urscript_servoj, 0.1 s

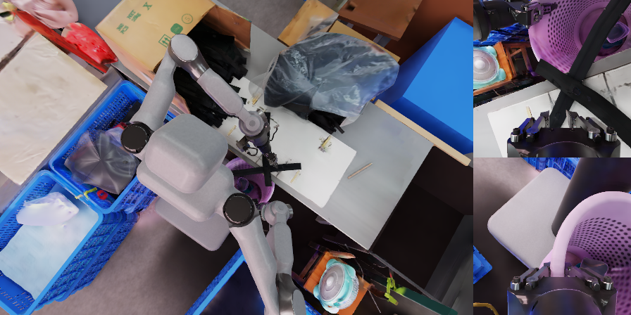R joints -148 33 61 139 -37 21 -53, 28 -228 -94, -14 37 -92, 77 63 14, 14. L joints 149 78 -104 -111 14 -10 39, 253 -230 42, -12 -55 -82, 36 75 -55, 26. Camera -9 -201 1372, 14 10 -98, 56 -83 0
servoj([-2.5818, 0.5821, 1.0656, 2.4224, -0.6412, 0.3663, -0.9303]) # right
rq_move(214) # right
servoj([2.5951, 1.3637, -1.8230, -1.9345, 0.2401, -0.1732, 0.6722]) # left
rq_move(178) # left

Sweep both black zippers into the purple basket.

servoj([-2.5800, 0.5790, 1.0645, 2.4266, -0.6405, 0.3641, -0.9327]) # right
rq_move(255) # right
servoj([2.5812, 1.3663, -1.8280, -1.9273, 0.2949, -0.2573, 0.6362]) # left
rq_move(176) # left
